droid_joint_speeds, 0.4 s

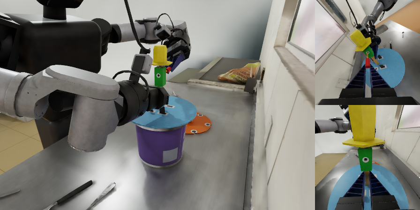R joints 97 -157 -98 -78 -2 -57 -14, 429 0 227, -6 99 -14, 100 6 0, 14. L joints -64 84 -52 -103 -19 -41 18, 427 71 280, 20 -94 -27, -86 -4 -51, 14. Camera 666 -477 424, -42 81 -41, 89 46 0

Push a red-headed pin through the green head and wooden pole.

[0.00, 0.00, 0.00, 0.00, 0.00, 0.00, 0.00, 1.00, -0.03, -0.03, -0.02, -0.01, -0.03, 0.04, -0.03, 1.00]
